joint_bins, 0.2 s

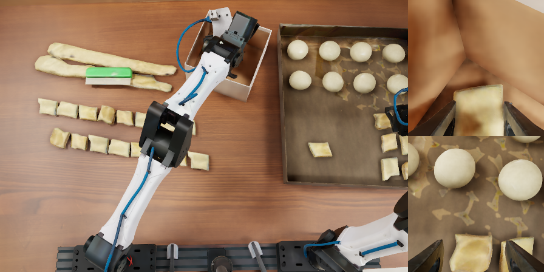R joints -44 104 64 -22 -30 -45, 353 -477 86, 63 8 -77, 13 -99 0, 52. L joints -31 164 150 -42 -28 -32, 597 -19 28, 66 14 -74, 18 -98 -2, 36. Camera 38 27 919, 29 0 -96, -2 -100 -1

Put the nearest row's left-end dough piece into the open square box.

128 128 128 128 128 128 143 128 125 121 132 128 128 138
